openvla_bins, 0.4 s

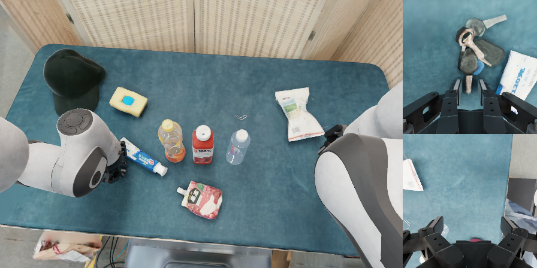R 267 83 550, -1 42 91, -6 91 -42, 85. L -253 110 818, 0 41 91, 18 -89 41, 25. Camera 813, 0 -42 -91

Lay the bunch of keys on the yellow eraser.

128 128 128 128 128 128 255 128 128 128 126 129 128 0
